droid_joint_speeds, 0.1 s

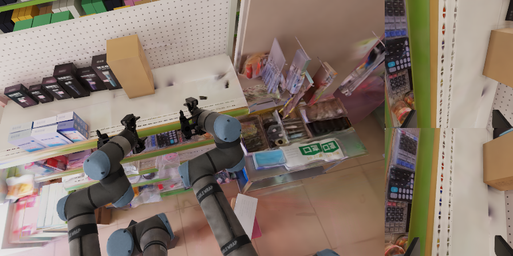R joints -40 -110 -83 -30 100 -84, 568 254 78, 32 67 -67, 53 46 71, 88. L joints -42 -53 -131 -43 64 -85, 435 406 80, 74 17 -65, 53 46 72, 88. Camera 190 -21 868, 37 26 -89, 43 -90 -9

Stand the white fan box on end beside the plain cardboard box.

[-0.01, 0.08, -0.17, 0.06, -0.02, 0.02, 0.00, -0.05, 0.05, -0.05, -0.08, 0.00, -0.04, 0.00]
